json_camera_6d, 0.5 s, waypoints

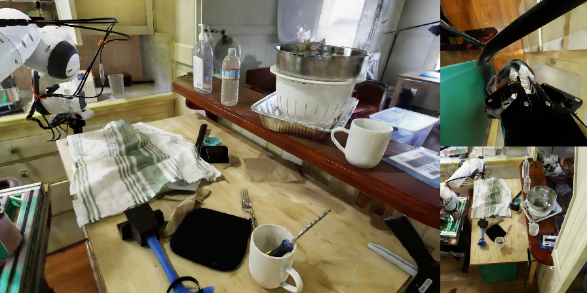R -675 -1 1255, -10 86 50, -41 -50 77, 23. Camera 467, 4 -89 -46
{"arm": {"position": [-0.675, -0.001, 1.255], "rotation": [-0.908, 0.126, -0.399, -0.406, -0.496, 0.768], "gripper": 0.023}}

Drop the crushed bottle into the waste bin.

{"arm": {"position": [-0.685, 0.015, 1.276], "rotation": [-0.897, 0.110, -0.428, -0.431, -0.438, 0.789], "gripper": 0.000}}
